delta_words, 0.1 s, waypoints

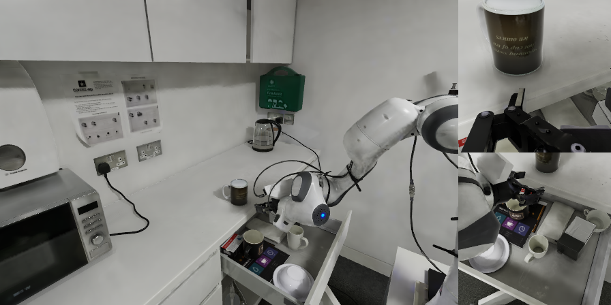R 146 570 854, -39 40 83, 90 -4 44, 87. Camera 612, -1 36 93, 100 2 0

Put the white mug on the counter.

R right 137 down 67 near 53 tipnear 20 ccw 6 tipright 10 close 27
